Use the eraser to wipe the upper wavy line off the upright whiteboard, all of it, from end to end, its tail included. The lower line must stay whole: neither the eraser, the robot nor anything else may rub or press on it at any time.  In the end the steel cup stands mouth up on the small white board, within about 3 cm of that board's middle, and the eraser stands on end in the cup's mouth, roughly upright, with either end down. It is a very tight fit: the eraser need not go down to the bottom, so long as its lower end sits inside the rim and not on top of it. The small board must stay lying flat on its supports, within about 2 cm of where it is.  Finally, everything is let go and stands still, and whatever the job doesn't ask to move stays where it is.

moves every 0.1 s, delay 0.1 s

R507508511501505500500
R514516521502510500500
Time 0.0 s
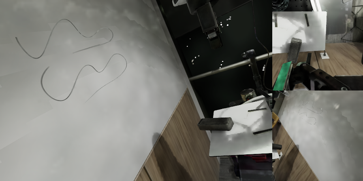C510 R553521357490599488449485415088e673447327

R520522530504514500500
R524525536505517500500
R527526538506519501500
R526524537506518501500
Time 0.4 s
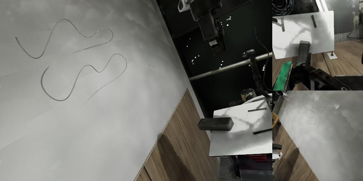C510 R557527364492599491440487421088e673448324

R527525537507519502500
R527525538507519502500
R527525536507518502500
R527525537507518501500
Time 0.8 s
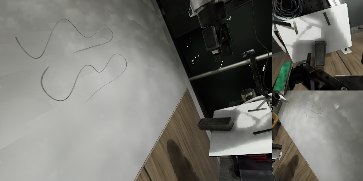C510 R565535375491600497425492434088e673451316

R527525537507519501500
R526524536506518501500
R526525537506518501495
R527525537506518501495
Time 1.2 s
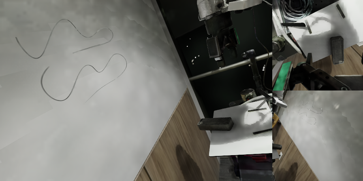C510 R572542385492600503415495447088e668453309

R526524536506518501495
R527525537507518500500e350561381
R527527539508518500500e321584380
R530528543509518499500e320595397
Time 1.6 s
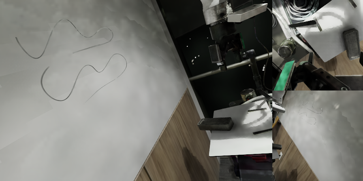C510 R576548392492600505408494462083e649457296

R537530548510519498500e328601424
R540531551510520497500e348593455
R540527550510519497500e382571482
R537525543509518497500
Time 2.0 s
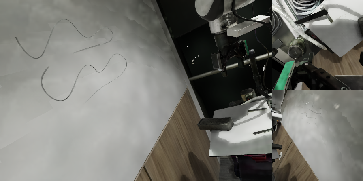C510 R585559405495599513402498481083e611472280

R528523535507516498500
R523524530505514499500e458497523
R522527530505514499500e462483532
R521532529503514500500
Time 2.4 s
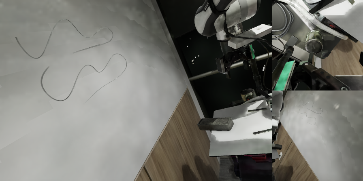C510 R593565415500598520400501497083e590478285

R518535525501514501500
R512528518500510501500
R506525516500508501500
R503522514500506501500
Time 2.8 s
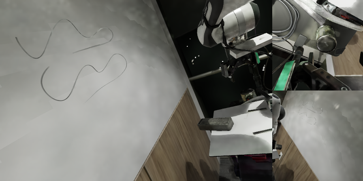C510 R599573420503598521400501509083e581474294

R502521512500505501500
R503518511500504501500
R502515510501504501500
R502512509501503501500
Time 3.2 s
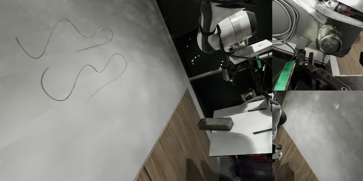C510 R601580423504598520401501517083e575471302

R501511508
R501510508501502500500
R501509508
R501509508501502500500
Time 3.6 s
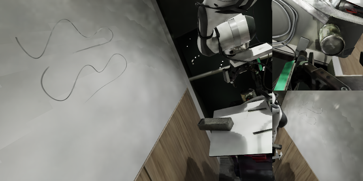C510 R602582424505598520402501520083e572471306

R501506507
R500504506
R499502505
R498502504
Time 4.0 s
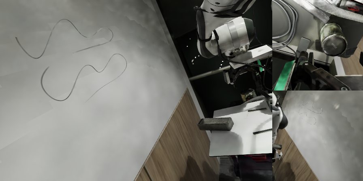C510 R602584425505598520402501521083e570471308

R498501503
R499501503
R499501503
R500501502
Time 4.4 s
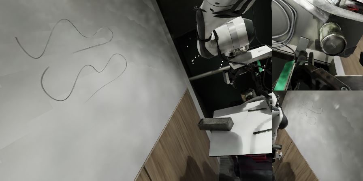C510 R602584425505598521402501521083e570471309

hold
hold
hold
hold
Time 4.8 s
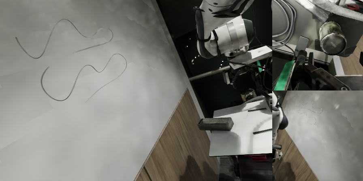C510 R602584426505598521402500521083e570471310

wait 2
R500515500
R500529500
R501538500
R502539501
